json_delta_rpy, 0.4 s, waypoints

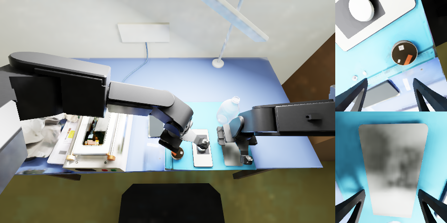R 414 -225 18, 0 0 -100, 1 100 0, 83. L 408 -5 70, 1 1 -100, -86 51 0, 71. Base. Camera 221 25 587, 50 -1 -86, -1 -100 0

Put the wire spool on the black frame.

{"right": {"position": {"x": -1.3, "y": 1.9, "z": 22.3}, "rotation": {"roll": 0.2, "pitch": 0.0, "yaw": 0.0}, "grip": 0.84}, "left": {"position": {"x": -21.8, "y": -4.6, "z": 3.1}, "grip": 0.72}}
